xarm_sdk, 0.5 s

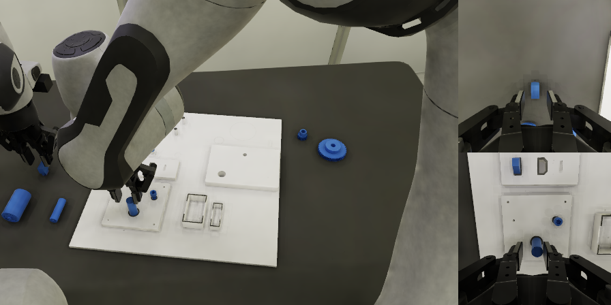R 348 121 68, 1 0 -100, -26 -97 0, 28. L 482 305 55, 0 0 -100, -26 -96 0, 30. Camera -151 5 702, 67 -10 -74, -15 -99 0
right.set_servo_cartesian([347.9, 121.4, 68.0, 179.9, -0.9, -15.1])
right.set_gripper_position(280)
left.set_servo_cartesian([481.5, 305.0, 54.9, 179.9, 0.0, -15.2])
left.set_gripper_position(300)

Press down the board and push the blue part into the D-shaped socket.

right.set_servo_cartesian([337.6, 87.5, 114.3, 179.6, -0.3, -15.1])
left.set_servo_cartesian([486.7, 304.5, 42.1, 179.9, -0.2, -15.3])
